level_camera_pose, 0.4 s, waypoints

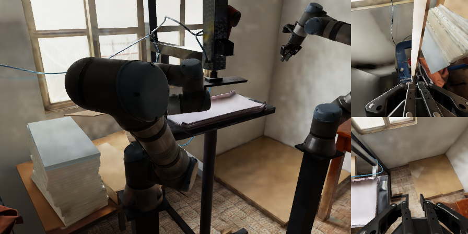R 642 263 1528, -18 90 40, 92 1 39, 32. L -198 337 878, -99 11 -3, 11 97 -19, 4. Camera 824, 0 38 92, 100 0 0
R661566632482590540592501539032 L451584469401511497511597481004

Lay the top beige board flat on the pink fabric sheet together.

L464591489404514525510598484000
